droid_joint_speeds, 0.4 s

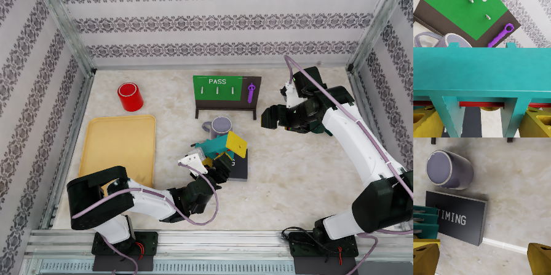R joints 17 83 79 -62 -17 18, 306 -165 211, 29 38 -88, 9 -92 -37, 73. L joints -71 90 24 48 -48 -57, 238 15 135, 92 -34 -19, -12 -72 69, 58. Camera -185 17 963, 51 3 -86, 1 -100 -3

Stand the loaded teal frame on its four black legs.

[0.00, 0.00, 0.00, 0.00, 0.00, 0.00, 0.21, 0.02, 0.03, -0.04, 0.27, 0.05, -0.55, 0.55]
